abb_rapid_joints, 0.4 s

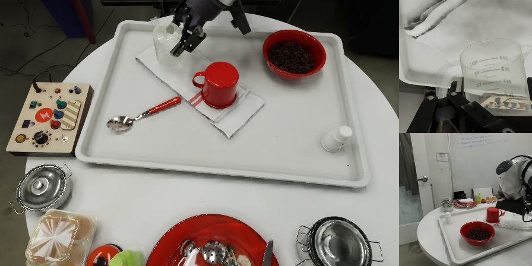R joints 41 22 -36 -142 -60 147 143, 457 -73 88, 11 -64 -76, 99 17 -1, 73. Camera 952 -8 557, -45 1 -89, 1 100 0
MoveAbsJ [41.2,22.1,-35.7,-142.1,-59.8,146.8,142.8], vmax, fine, tool0;
g_MoveTo 73.1;

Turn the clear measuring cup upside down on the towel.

MoveAbsJ [46.3,30.9,-36.8,-140.4,-62.0,147.3,152.1], vmax, fine, tool0;
g_MoveTo 33.6;
